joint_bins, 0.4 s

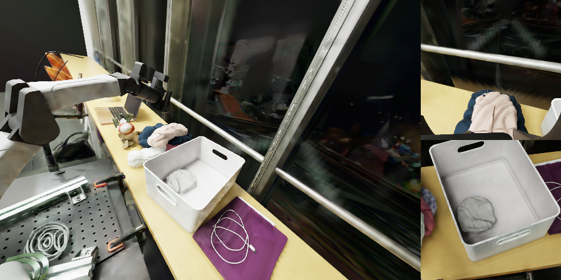R joints 27 131 137 -30 0 2, 567 288 285, 82 42 -39, 44 -90 -3, 57. Camera 300 -398 566, 59 65 -49, 80 -56 21

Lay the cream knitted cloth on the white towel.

109 125 131 105 110 122 208
